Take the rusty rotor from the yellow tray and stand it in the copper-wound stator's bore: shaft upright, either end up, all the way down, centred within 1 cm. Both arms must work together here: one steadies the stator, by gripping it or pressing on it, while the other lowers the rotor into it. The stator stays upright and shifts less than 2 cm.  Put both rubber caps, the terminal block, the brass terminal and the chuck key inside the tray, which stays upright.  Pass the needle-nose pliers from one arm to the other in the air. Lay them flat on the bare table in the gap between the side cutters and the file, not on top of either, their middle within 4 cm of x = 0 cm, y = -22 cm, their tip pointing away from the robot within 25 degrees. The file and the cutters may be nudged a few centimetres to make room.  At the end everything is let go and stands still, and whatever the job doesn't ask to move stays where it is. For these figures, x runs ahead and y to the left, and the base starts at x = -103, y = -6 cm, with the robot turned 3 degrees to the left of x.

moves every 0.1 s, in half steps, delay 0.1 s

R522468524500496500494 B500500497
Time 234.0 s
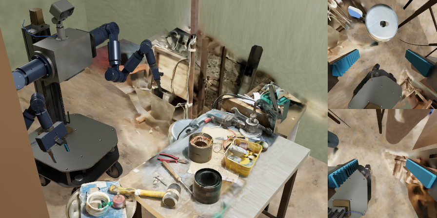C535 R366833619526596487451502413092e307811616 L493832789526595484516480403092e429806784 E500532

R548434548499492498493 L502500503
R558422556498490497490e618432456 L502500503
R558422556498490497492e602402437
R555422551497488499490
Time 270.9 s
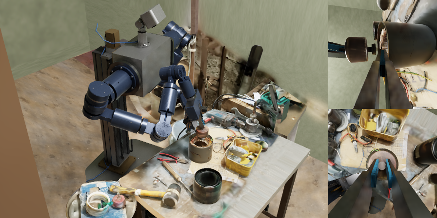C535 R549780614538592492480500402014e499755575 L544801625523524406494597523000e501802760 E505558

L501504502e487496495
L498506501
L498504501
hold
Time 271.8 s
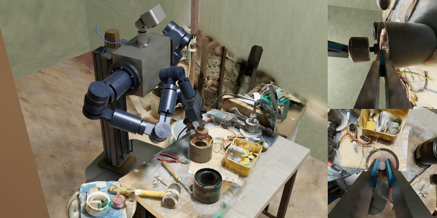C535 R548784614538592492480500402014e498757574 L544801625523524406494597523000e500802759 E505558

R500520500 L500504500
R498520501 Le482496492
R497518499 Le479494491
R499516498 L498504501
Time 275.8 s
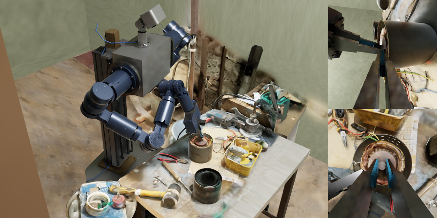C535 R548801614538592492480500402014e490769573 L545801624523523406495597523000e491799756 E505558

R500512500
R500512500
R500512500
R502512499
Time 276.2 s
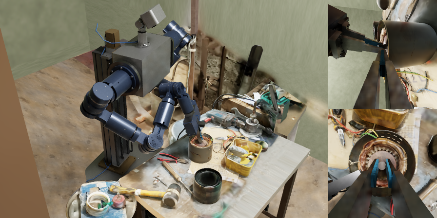C535 R547803614538592492480500402014e489770572 L545801624523523406495597523000e491799756 E505558

R500510500
R500508500
R500508500e492510508
R500506500e492512508
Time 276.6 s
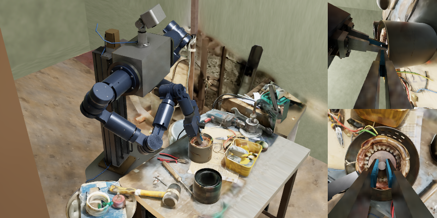C535 R548805614538592492480500402014e488771572 L545801624523523406495597523000e491799756 E505558

R500506500
R500506500
R500506500
R500506500
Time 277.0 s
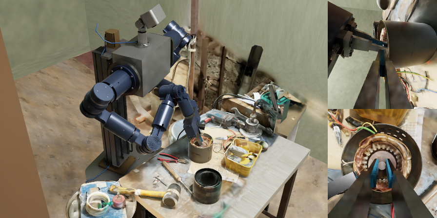C535 R548807614538592492480500402014e487773573 L545801624523523406495597523000e491799756 E505558

R500504500
R500504500
R500506500
R500506500
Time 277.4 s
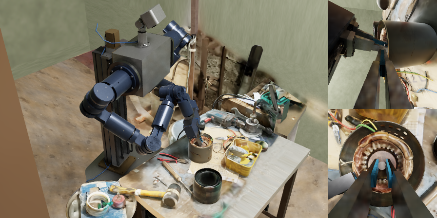C535 R547808614538592492480500402014e486773573 L545801624523523406495597523000e491799756 E505558

R500504500
R500504500
R500504500
R500504500
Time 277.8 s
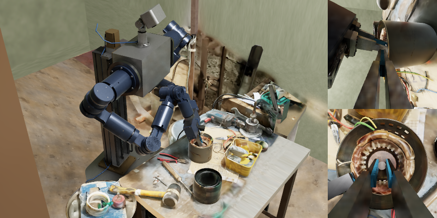C535 R548808614538592492480500402014e486773572 L545801624523523406495597523000e491799756 E505558

R500506500
R500504500
hold
hold
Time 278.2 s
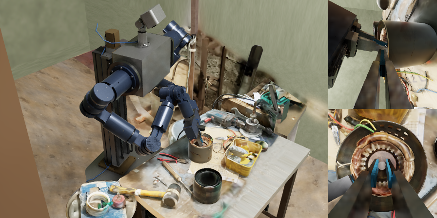C535 R548808614538592492479500402014e486774572 L545801624523523406495597523000e492799756 E505558

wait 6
R500500500500500500514 L503492501503502501514
R500500500500500500514 L506482504505504502507
R500500500500500500505 L509478505504504500500
L509478505504504500500
L508482503
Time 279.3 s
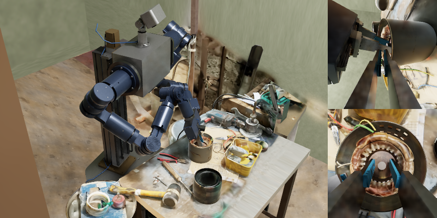C535 R548808614538592492479500402028e486773572 L546798626520528406494596528005e495800754 E505558

R500488500 L510488504504504500510e507500482
R500476500 L513490505507506501510e517502480
R498474501 L517488504507506501500
R498472501500498500500 L518490506506506500500
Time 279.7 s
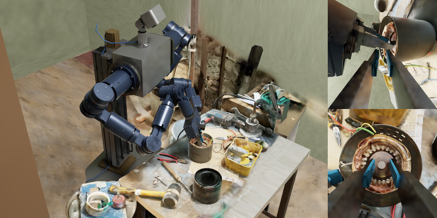C535 R548805614538592492479500402028e487772573 L548796627516533407495594533015e500801750 E505558

R498472501 L516490506506506500500
R499472498 L516490506507506501500
R499472498500498500500 L516490506507506501500
R498478501 L513492505504506500500
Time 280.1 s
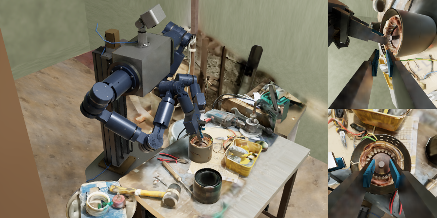C535 R548800614538592492480500402028e489770573 L552794628512537408496593537015e508802747 E505558

R496482500500494500511 L516492506506506500511
R492480497499488498511 L520488507509508501511e539496469
R490480496499488498500 L523486508509510501500e546494465
R491482495500488500500 L521484509509510501500
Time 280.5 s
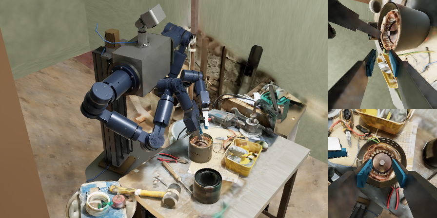C535 R546795614539592495487500401039e490768572 L556793630507543410497590543026e517802743 E505558

R491482495500488500500 L521486509509508501500
R492484497500490500500 L518488506507506501500
R492486497500490500510 L518488506509508501510
R490488496502488499510 L518488508509510501510
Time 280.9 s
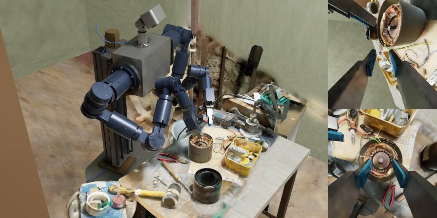C535 R545792613540592498496500400043e491767570 L560790632502549413499587549030e528800737 E505558

R490488496502488499500 L521486509508508499500
R491488495500488500500 L521486509509508501500
R491486495500488500500 L521486509509510501500e562480487
R492488497500490500500 L516488506506508500500e551482492
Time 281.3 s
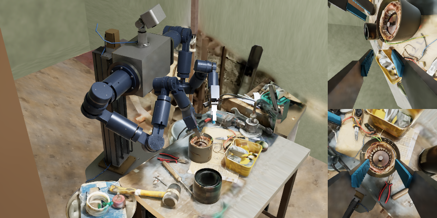C535 R542788612540592503507501400049e490767567 L565786633495556417502583555036e539797733 E505558

R490486496499486498510 L508494503
R486482493499482498510
R486482493500482500500
R487484495500486500500
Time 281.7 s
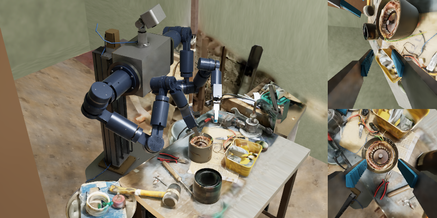C535 R540785611540591508517501402060e490766564 L567786634494557418503582556036e544795732 E505558

R490484496500488500511
R490486496500486500511
R490488496500488500500
R491488495499490498500
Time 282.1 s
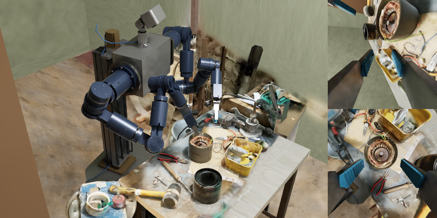C535 R538782610539591512528501404071e491765562 L567786634494557418503582556036e544795732 E505558

R492488497499490498500
R493490499500492500500
R495494498500494500500
R497494497500494500510e499492483
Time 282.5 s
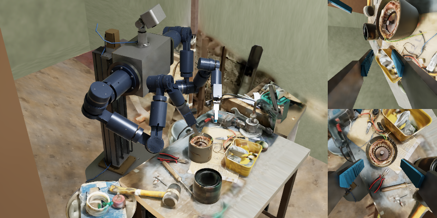C535 R536780610539591514534500406071e491764560 L567786634494557418503582556036e544795732 E505558

R495494498500494500510e499490483
R495494498500494500500
R495494498500494500500
R497494497
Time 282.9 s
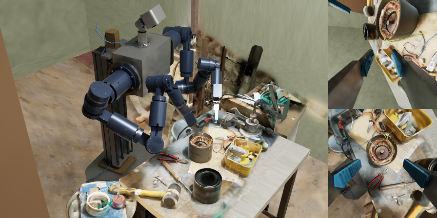C535 R535778609538591516539500408081e491762558 L567786634494557418503582556036e544795732 E505558

R497494499500496500500
R497496499
R497496499500496500500
R497496499
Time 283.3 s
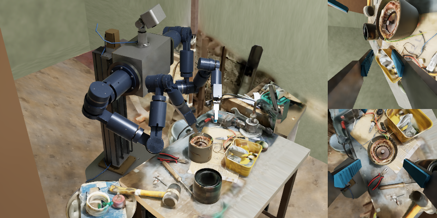C535 R534777609538591517541500409081e491762558 L567786634494557418503582556036e544795732 E505558

R497496497500496500500
R496496500
R497498499500498500500
R497498499500496500500
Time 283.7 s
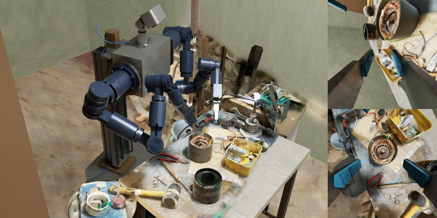C535 R534777609538591518543500410081e491761557 L567786634494557418503582556036e544795732 E505558

R497496499
R497496499500496500500
R497496499e497494488
R497496499502496499500
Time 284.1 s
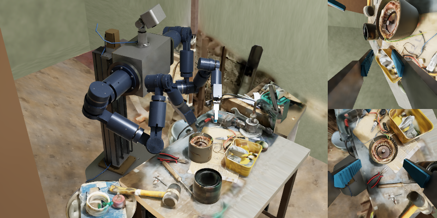C535 R533776608537591519546500411081e491761556 L567786634494557418503582556036e544795732 E505558

hold
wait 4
Le501498497
L500502500502498504500e501498497
L500504500503496507500e502498495
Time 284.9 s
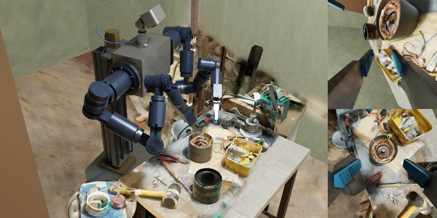C535 R533776608537591520547500412081e491760555 L567786634494557418502582557036e544795732 E505558

L501508497506494508500e502498495
L501510497506490510500e502498495
L502512499505488513500e500498496
L502516499507486517500e500498494
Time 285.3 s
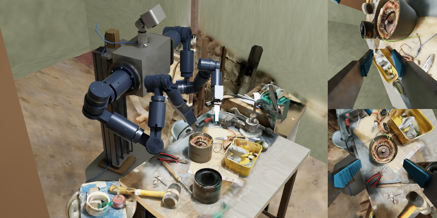C535 R533776608537591520547500412081e491760555 L567788634495560420494580560036e545795732 E505558

L502516499510484520500e501496491
L501518497510482520500e502494490
L503518497510480520500e501496491
L504520498511478521500e502494488
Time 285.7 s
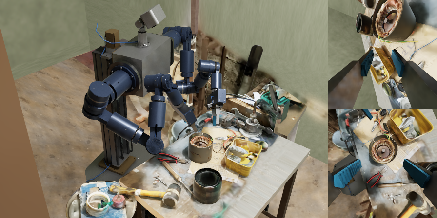C535 R533776608537591520547500412081e491760555 L567793634496565425471572564036e545794730 E505558

L504522498512476523500e502494488
L503522501513474525500e502494488
L503522501513472525500e502494488
L504524500513470525500e501492487
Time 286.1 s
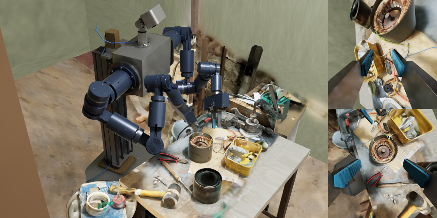C535 R533776608537591520547500412081e491760555 L568798634497572430446557561036e545793727 E505558

L505524502514468524500e503492486
L505522502514466524500e504490483
L505522502514464524500e502492484
L504522505514462524500e502492484
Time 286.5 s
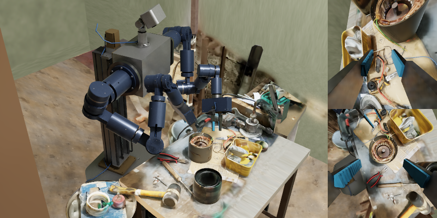C535 R533776608537591520547500412081e491760555 L569802634500578437424541551036e546791725 E505558

L505522507514460522500e501492487
L507520506514460522500e503492486
L508520508514458522500e502490484
L508518508513456521500e500490485
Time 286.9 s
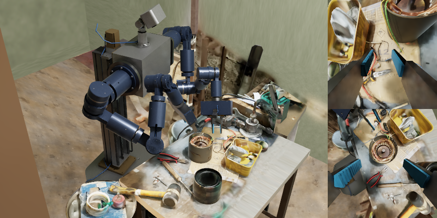C535 R533776608537591520547500412081e491760555 L571808636503585448404518523036e546789721 E505558

L506518508512456519500e500490485
L506516510511456517500e501490487
L509514511512454514500e503490486
L509512511512452512500e502490484
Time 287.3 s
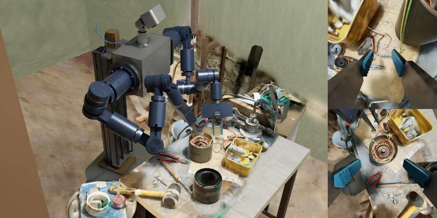C535 R533776608537591520547500412081e491760555 L572811638507590457400505494036e546787718 E505558

L509510511509454511500e500490485
L509510511509454511500e501490487
L509508511508454510500e500490485
L509506511507454506500e499490487
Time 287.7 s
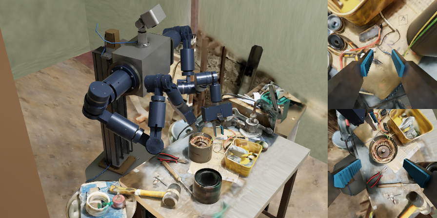C535 R533776608537591520547500412081e491760555 L575814640513594469411497454036e547785715 E505558

L507504512507454506500e501490487
L507504512506456504500e501490487
L510502513505458502500e500490489
L510500513503460503500e500490489
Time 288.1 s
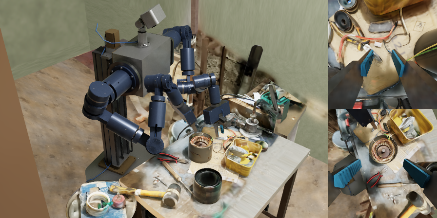C535 R533776608537591520547500412081e491760555 L576815643519596479433497426036e547783712 E505558

L509500511503460501500e500490489
L509500511502462499500e500490489
L506498510502464499500e500492489
L506496510502466499500e500490489
